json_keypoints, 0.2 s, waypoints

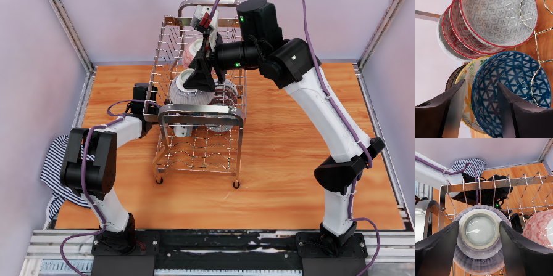R 298 93 434, 14 94 -30, 99 -15 -1, 50. L 422 127 131, 38 -83 -41, -55 15 -82, 42. Camera -189 30 962, 51 3 -86, 1 -100 -3
{"right": {"points": [280.5, -20.0, 469.9, 263.1, 98.6, 434.2, 332.7, 87.7, 433.6]}, "left": {"points": [375.5, 226.9, 180.0, 404.4, 132.1, 105.5, 438.7, 122.9, 156.6]}}

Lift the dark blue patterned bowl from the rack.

{"right": {"points": [280.8, -20.2, 470.7, 283.7, 95.5, 435.5, 313.4, 90.7, 435.2]}, "left": {"points": [379.0, 226.5, 184.5, 409.6, 130.7, 112.0, 443.1, 122.6, 163.4]}}
